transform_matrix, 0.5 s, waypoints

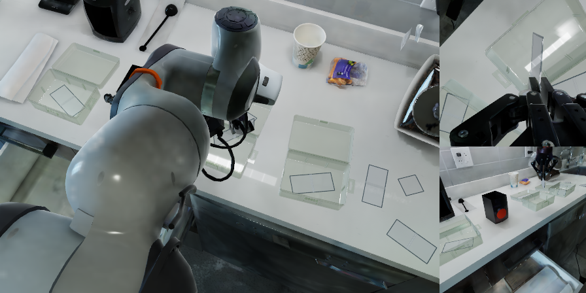R 465 -143 146, -1 -3 -100, 85 53 -2, 5. Camera -1 -151 962, 45 4 -89, 9 -100 0
matrix: -0.526 0.851 -0.010 0.465 0.850 0.525 -0.029 -0.143 -0.019 -0.024 -1.000 0.146; gripper: 0.005

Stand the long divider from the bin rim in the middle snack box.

matrix: -0.495 0.869 0.000 0.460 0.869 0.495 0.004 -0.137 0.003 0.002 -1.000 0.118; gripper: 0.000
